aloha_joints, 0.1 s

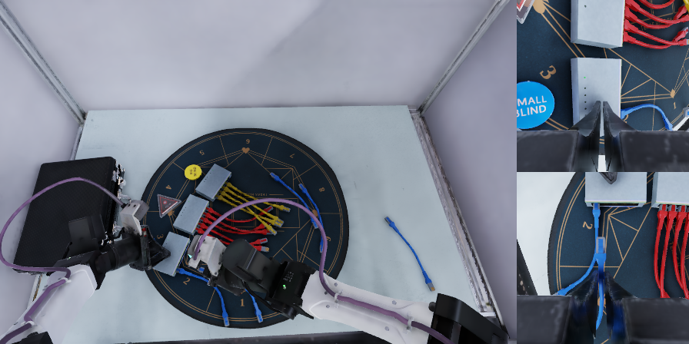R joints 63 104 65 -2 -8 -5, 195 127 94, 22 74 -64, 95 -30 -3, 5. L joints 16 80 32 -17 43 14, 257 267 45, 49 -58 -66, -27 -81 51, 0. Camera 63 48 837, 47 -2 -88, 0 -100 2
[0.281, 1.401, 0.552, -0.298, 0.750, 0.249, 0.00, 1.103, 1.813, 1.139, -0.038, -0.139, -0.080, 0.06]

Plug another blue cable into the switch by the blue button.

[0.275, 1.407, 0.537, -0.360, 0.677, 0.252, 0.00, 1.119, 1.885, 1.116, 0.122, -0.097, -0.062, 0.00]
